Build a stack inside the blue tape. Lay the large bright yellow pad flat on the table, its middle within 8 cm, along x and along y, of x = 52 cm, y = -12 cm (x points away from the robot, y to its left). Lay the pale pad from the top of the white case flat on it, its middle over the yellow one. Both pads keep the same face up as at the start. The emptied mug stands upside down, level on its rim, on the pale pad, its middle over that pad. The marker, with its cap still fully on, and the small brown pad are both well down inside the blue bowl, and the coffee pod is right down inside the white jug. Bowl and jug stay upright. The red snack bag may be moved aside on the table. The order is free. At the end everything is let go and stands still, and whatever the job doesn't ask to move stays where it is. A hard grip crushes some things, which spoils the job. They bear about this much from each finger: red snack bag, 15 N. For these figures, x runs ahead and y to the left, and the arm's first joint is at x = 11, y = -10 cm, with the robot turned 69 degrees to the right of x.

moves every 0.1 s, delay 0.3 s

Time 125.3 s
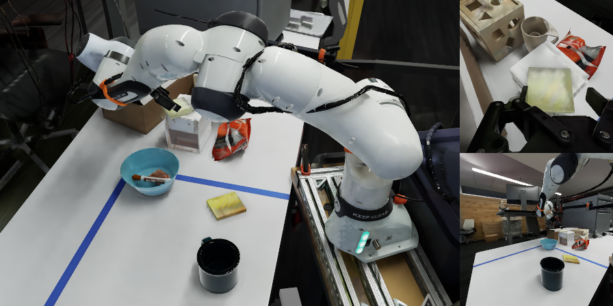C542 R457711537559574532548499412089e499620438

R504512509
R505512509
R505512509
R505512509
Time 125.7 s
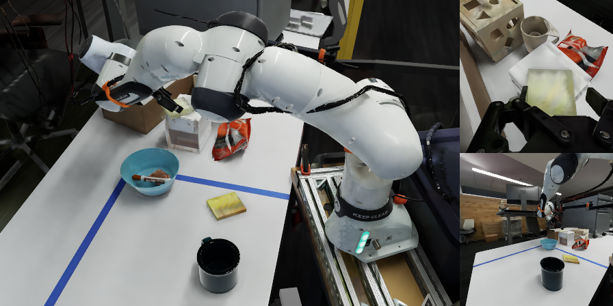C542 R458713538559574532548499412089e499620438

R504511509
R502509508
R501507507
R500506507
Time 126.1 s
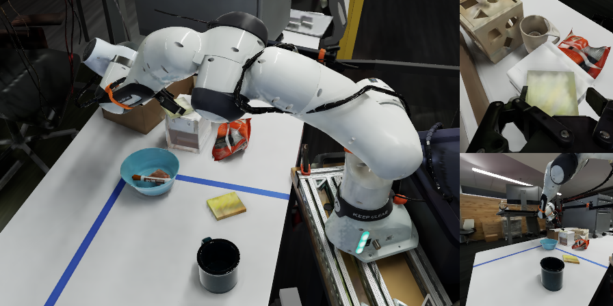C542 R460715539559574532548499412089e499621439

R499505507
R499505507
R499505507
R499505507
R499505506
R499505504
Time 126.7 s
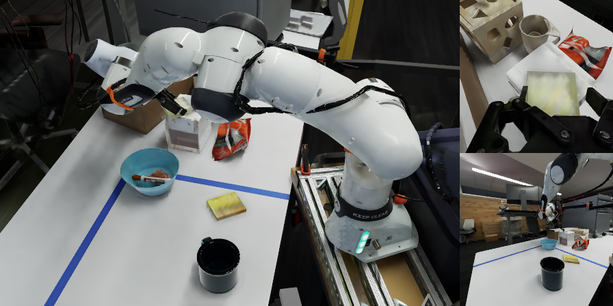C542 R461716539559574532548500412089e499621439

R498504502
R497501500
R496497498
R497495498
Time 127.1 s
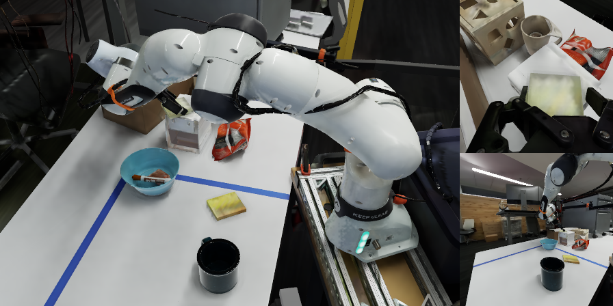C542 R461718541559574532548500412089e499622440

R499495498
R502496498
R503497498
R503497497
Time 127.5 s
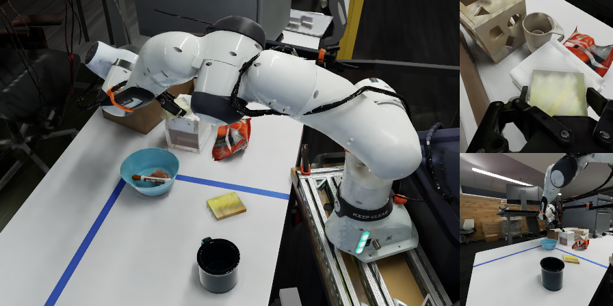C542 R460718541559574532548500412089e499623440

R503498497
R503498496
R503498496
R503498496499501499460
R502498497499501500460
R501499498499501500460
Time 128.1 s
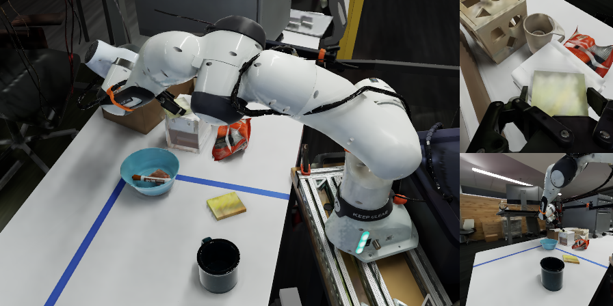C542 R460718542559574532548501412089e499623440

R501499498499501500460
R500499499500500500460
R500499500500500500460
hold
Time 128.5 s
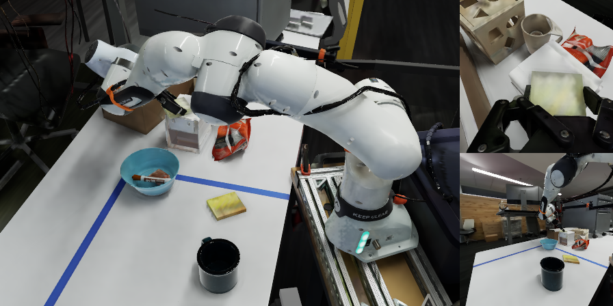C542 R460718541559574531547500412080e499623440

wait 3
R494489496
R487477493
R485473483500503500490
R485473475501506500490
R493485467501511500490
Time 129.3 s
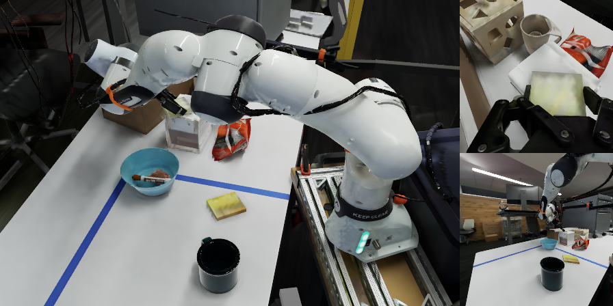C542 R460717540559574531547500411080e499623440

R499497462502515499490
R505508460502517499490
R507513460502518499490
R510517461502518500490
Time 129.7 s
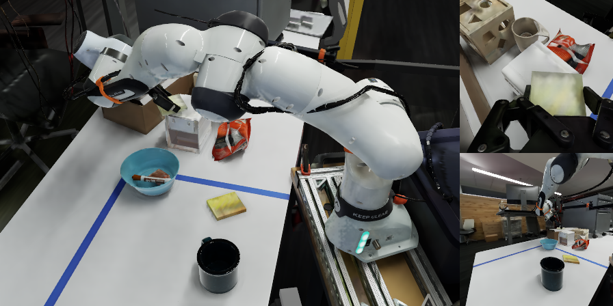C542 R457709532562574526541498409080e499620438

R513519462502519500490
R516521462502519500490
R517521462501520500490
R519520461501521501490
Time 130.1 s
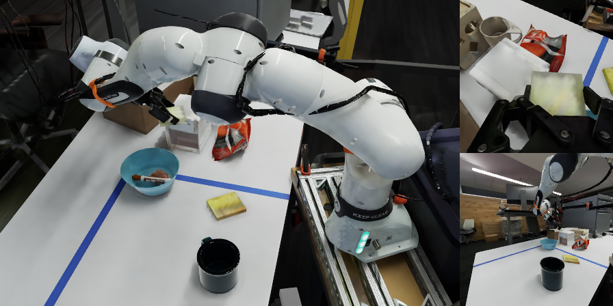C542 R460712519566574514524498403080e499620435

R520519461501521502490
R522518461501522502490
R523517461501523503490
R525516462502523503490
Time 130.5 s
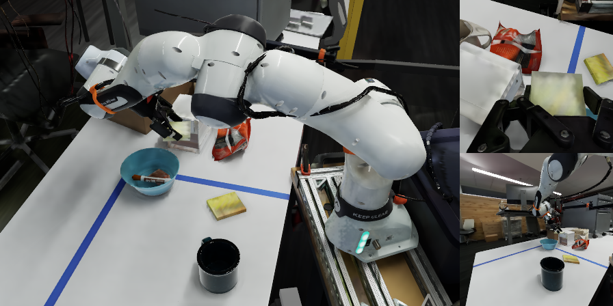C542 R464718508567574502505497400080e499619433

R526516463503524503490
R526516464504524504490
R526517466505524504490e513472493
R528517468505525503490e514472493
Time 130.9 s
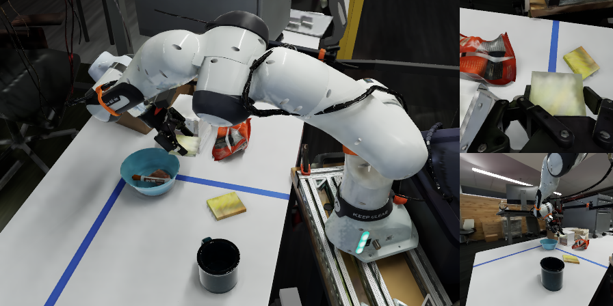C542 R471723496566574486483496401080e500616430

R528516468505525503490
R528516468505526503490
R528516469505526502490
R529516469504526501490
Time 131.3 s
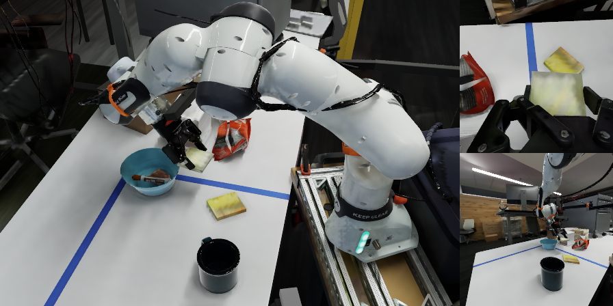C542 R479727485560575472461497408080e503610428

R529515471504526500490
R530516472504526499490
R529516474504525498490
R521512484504518498490
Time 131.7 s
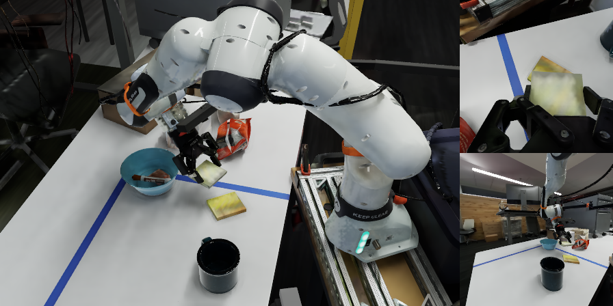C542 R487732474551575458440497420080e505605426

R516516490504515498490
R510519494505512499490
R508522496505511499490
R506524500505508499490
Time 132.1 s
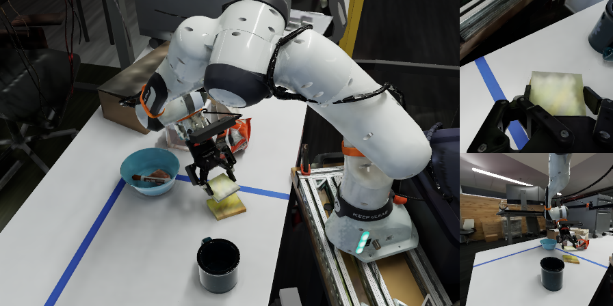C542 R495736465543573447424497435080e507603426

R503524505505505499490
R502523510505504499490
R501522513505503498490
R501522514505502498490
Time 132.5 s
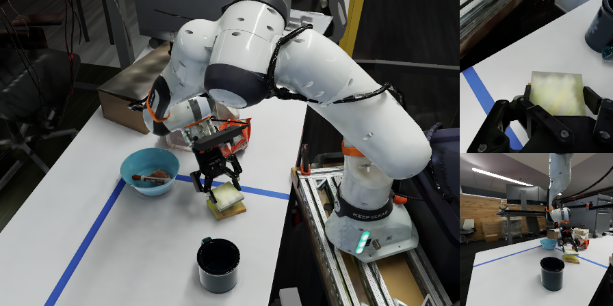C542 R498740460539572443419497441080e507603426

R500522515505502499490
R499522515505502499490e493513509
R499521516505501499490
R499518516505501499490
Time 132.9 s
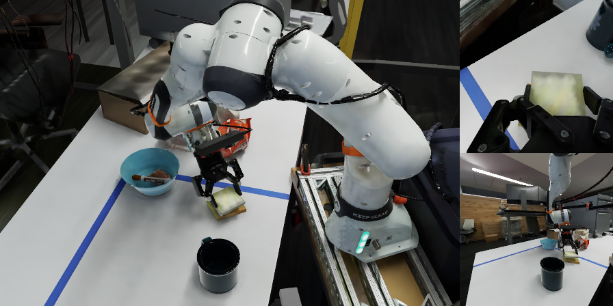C542 R498743459538572442418498442080e506605426

R499515516505501499490
R499513516505501499490
R499512515505501499490
R499512515505501499490
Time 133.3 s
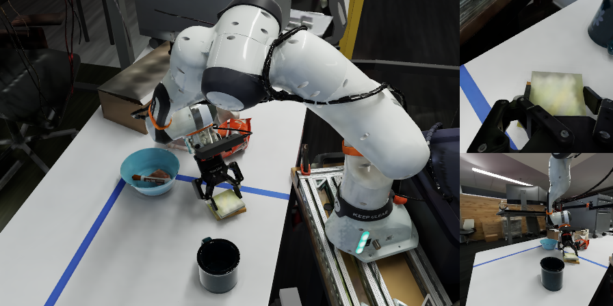C542 R498746459538572442418498443080e505606427

R500510513504501498490
R500507509502501498490
R500504505
R500501502
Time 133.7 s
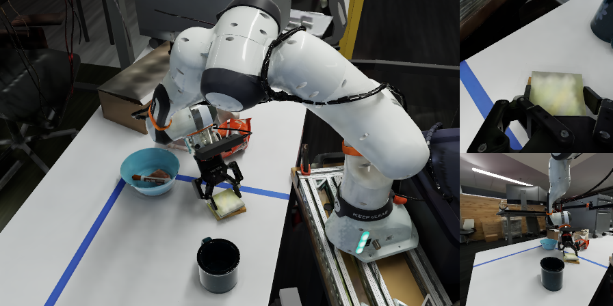C542 R498748462538574444418499443080e505607428

hold
R500498499
R500498499
R500498499
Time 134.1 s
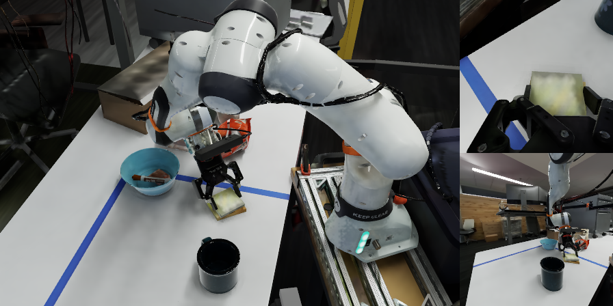C542 R498750464539574445418501443080e504609429

R501498499
R501498499
R501498499
R501498499500500500514
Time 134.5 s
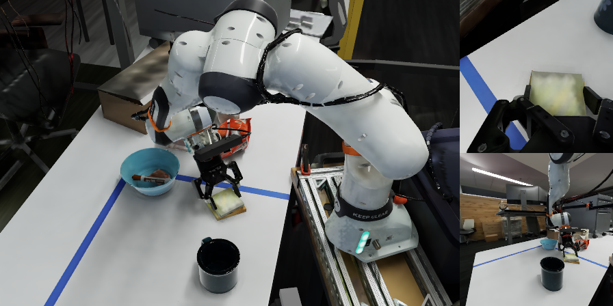C542 R498750464539574445417501444080e504609429

R501498498500500500508
R501498498500500500508
R501498499
R501498499
R501498499
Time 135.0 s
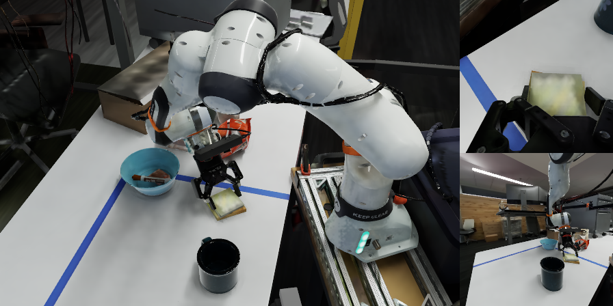C542 R498750464538574445417501444087e504609429

R501498498
R501498499
R501499499
R502499499
R501498499
R499485503
R496472506
R490463503497502499500
R485458497494504499500
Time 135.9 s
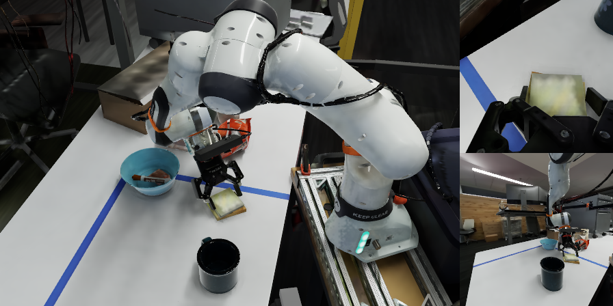C542 R498749463539574445418501443088e504608428

R480466485489506497500
R476475476486508495500
R474485470483509492500
R472493467482509491500
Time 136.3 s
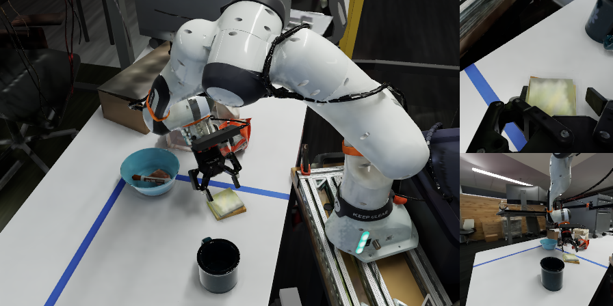C542 R496740463538572442416501445088e506604429

R469499466481510491500
R469504467481510491500
R476508479486507493500
R479511481487506493500
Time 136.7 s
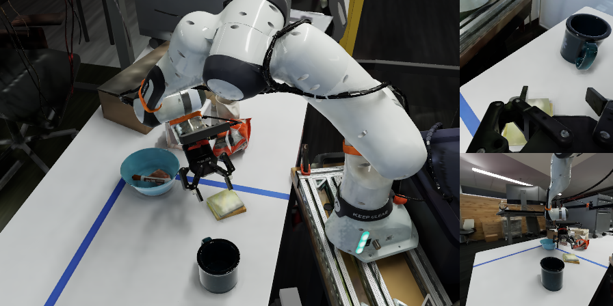C542 R490732453538559429412499452088e506604432

R480510482487506494500
R479509480487506494500
R482509487490504496500
R487512489493503497500
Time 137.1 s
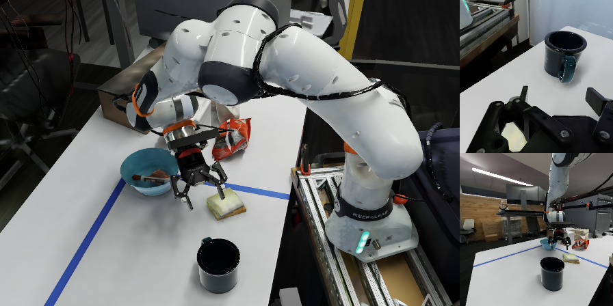C542 R485731444537546419409500458088e504610436

R491513490495503499500
R493513490496503499500
R494512490496502499500
R495512491497502499500
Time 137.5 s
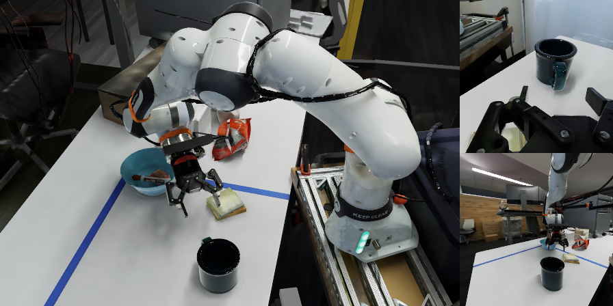C542 R482732439537538415408501461088e502614438

R496512490497502500500
R496512490497503500500
R496512491497503500500
R497511493498503500500
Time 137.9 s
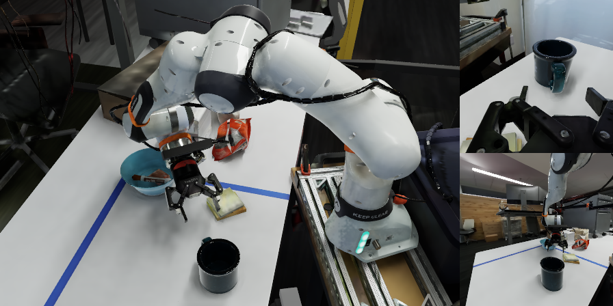C542 R482733437537536414408501461088e501615437

R496511495
R496510497
R496510497
R496510497
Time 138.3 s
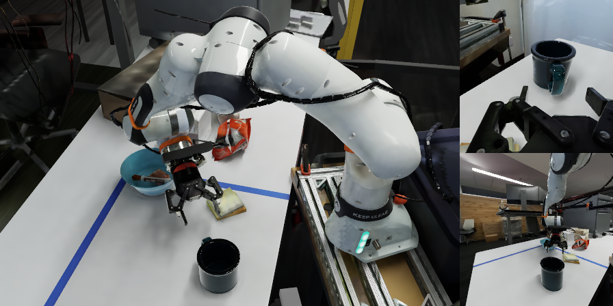C542 R482734435536535414408501461088e501616437

R496510497
R497509498
R498507499
R498504501
R497502502
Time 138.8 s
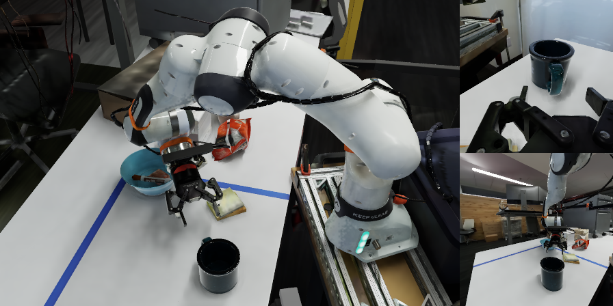C542 R482735434535534413407500463088e501616437

R497500502
R498499501
hold
hold
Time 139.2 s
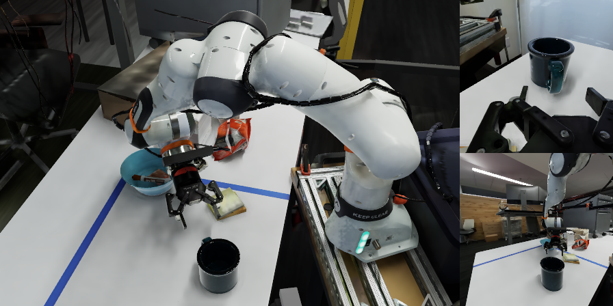C542 R481737434534534413407501464088e500618437

hold
hold
R502500498500499500463
R502502495500498500463
R503503492500497500467
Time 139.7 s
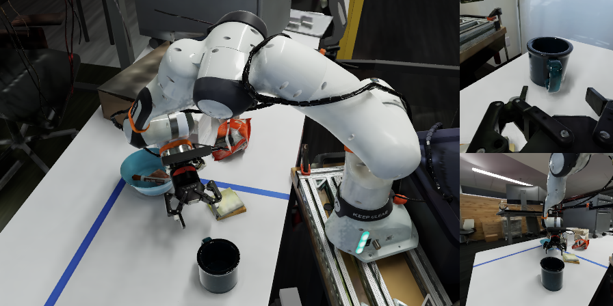C542 R481737434534535413407500463088e500618437

R503504491501496500477
R504505490502496500487
R503505492502496501500
R504506493503497501500
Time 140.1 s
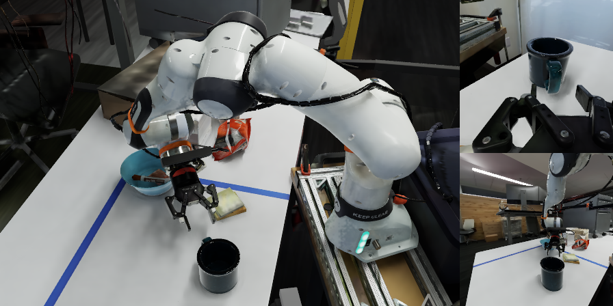C542 R481737433535534413407500463059e500618437

R505507494503497501500
R505509493503497501500
R506510493503497501500
R506510492504497501500
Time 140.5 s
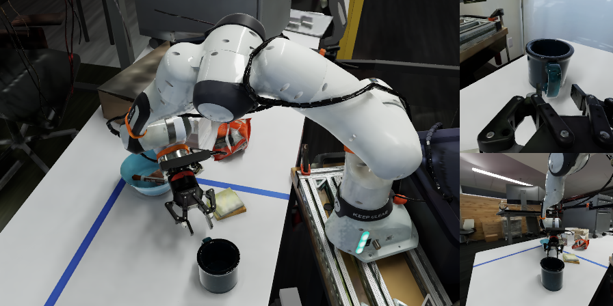C542 R481737430538534414408500460051e500618435

R506509493504498501500
R507508493504498501500
R507508493503499501500
R507508492503499501500
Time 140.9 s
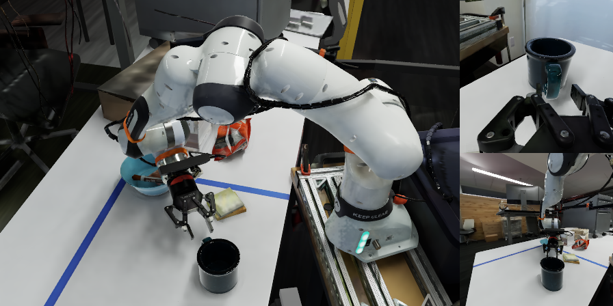C542 R481738428539534415409500458051e499619433

R507509492503499501500
R506509491503499501500
R505508492503500501500
R505508492503500502500
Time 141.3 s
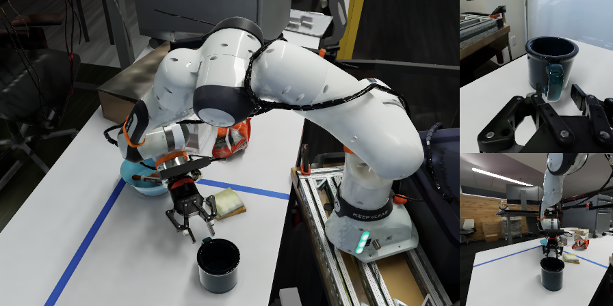C542 R482740426541535416410500457051e499619432

R506509492503500502500
R506509492503500501500
R506509491
R506509491503501501500
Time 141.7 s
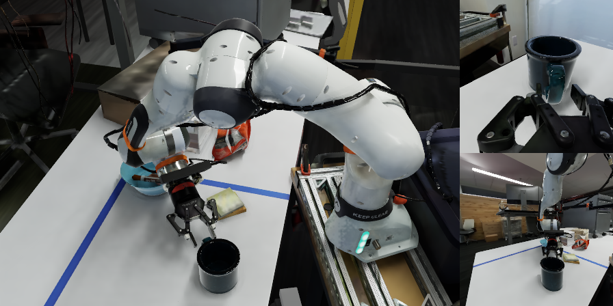C542 R483741424542535416410500456051e499619431

R506509492503501501500
R505507495503501501500
R504506497502501502500
R503505499502500502500
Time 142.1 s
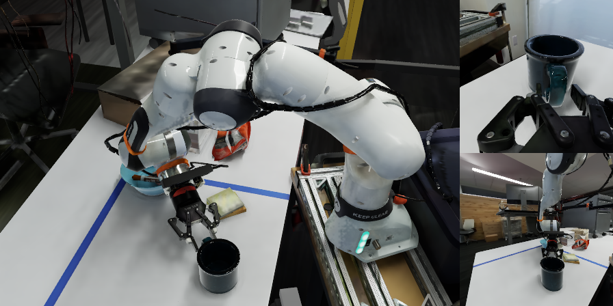C542 R484742422542535416410500456051e499619430

R502505499503500502500
R502505499503500501500
R502504499503501501500
R502503498
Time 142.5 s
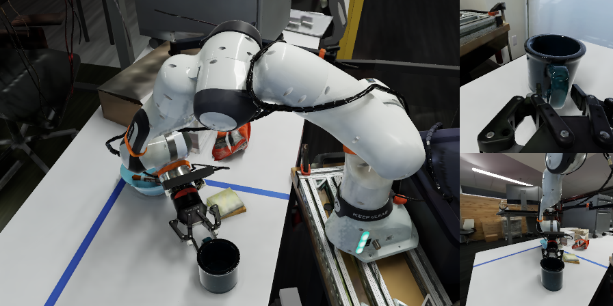C542 R485743421542535416410500456051e499619429

R502501498
R501498499
R500497499
R499496500
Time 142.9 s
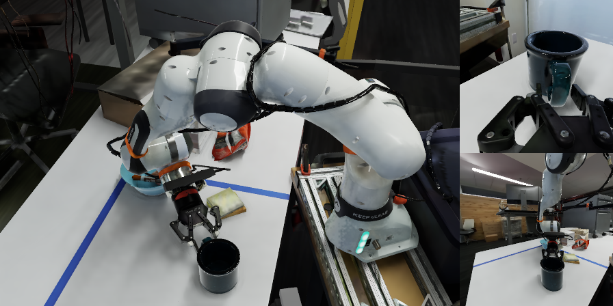C542 R485744421541537417410500456051e499619429

R499496500
R499497500
R500498501
hold
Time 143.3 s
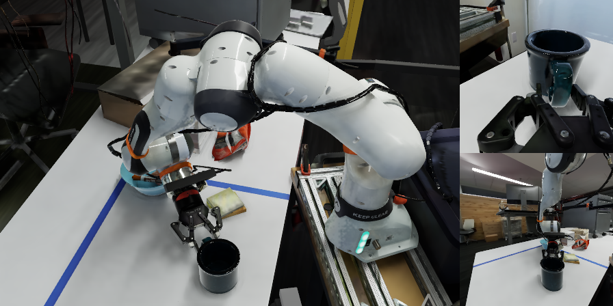C542 R486745420541537417410500456051e499619428

hold
hold
hold
hold
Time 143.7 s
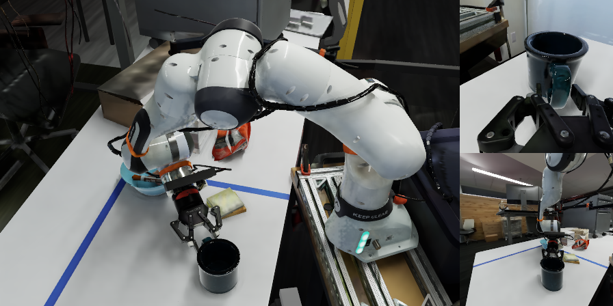C542 R485744420540537417410500456051e499618428

R500501501500499500460
R500501501500499500460
R500501501500499500460
R500501501500499500462
R500501501500499500473
R500501501500499500476
